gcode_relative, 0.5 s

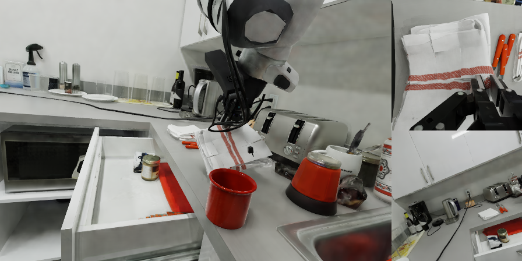R 661 -292 150, 41 33 -85, 58 62 53, 14. Camera 124 -399 250, 91 32 -24, 37 -92 16

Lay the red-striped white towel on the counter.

G91 G1 X31.2 Y28.7 Z-34.3 A-6.1 B5.0 C-1.0 S0.0
